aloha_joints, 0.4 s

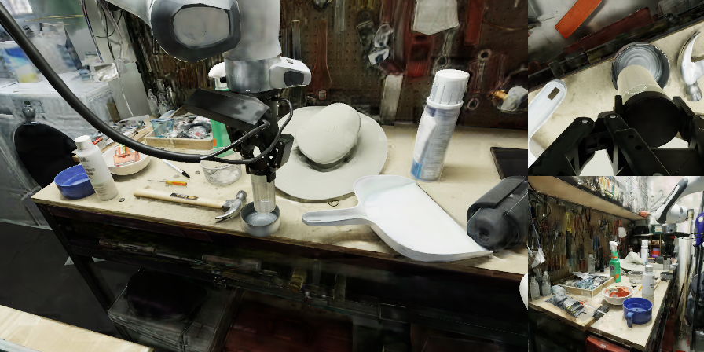R joints -22 14 -30 -110 9 123 -33, 397 -458 140, 0 1 -100, 39 92 1, 49. Camera -53 -614 453, 79 26 -56, 27 -96 -6
[-0.379, 0.243, -0.515, -1.919, 0.166, 2.151, -0.579, 0.56]

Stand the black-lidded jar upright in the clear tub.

[-0.368, 0.192, -0.525, -1.932, 0.130, 2.121, -0.537, 0.10]
